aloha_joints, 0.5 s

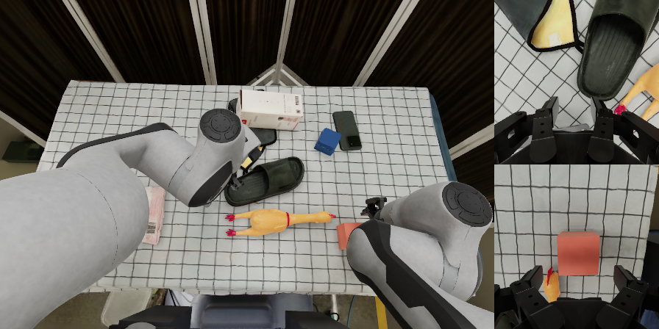R joints -11 -20 -4 -169 -3 149 30, 317 -328 134, 0 0 -100, -100 -4 0, 85. L joints -13 8 -11 -139 11 149 -30, 459 52 118, 7 5 -100, -74 -67 -9, 40. Camera 216 -13 835, 36 0 -93, 4 -100 1
[-0.224, 0.141, -0.195, -2.431, 0.197, 2.605, -0.528, 0.47, -0.185, -0.354, -0.076, -2.946, -0.049, 2.592, 0.532, 0.99]

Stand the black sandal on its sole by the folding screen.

[-0.294, 0.322, -0.221, -2.237, 0.315, 2.593, -0.464, 0.47, -0.189, -0.354, -0.072, -2.948, -0.050, 2.594, 0.532, 0.99]
